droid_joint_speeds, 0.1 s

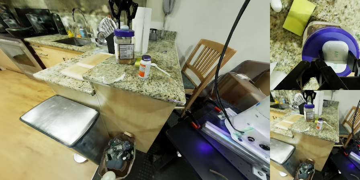R joints 19 34 18 -58 -8 91 39, 612 369 189, -2 2 -100, 10 100 2, 45. Camera 94 574 240, 65 -38 -66, -46 -89 6

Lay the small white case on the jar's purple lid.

[0.03, 0.01, -0.04, 0.03, 0.03, -0.01, -0.03, 0.94]
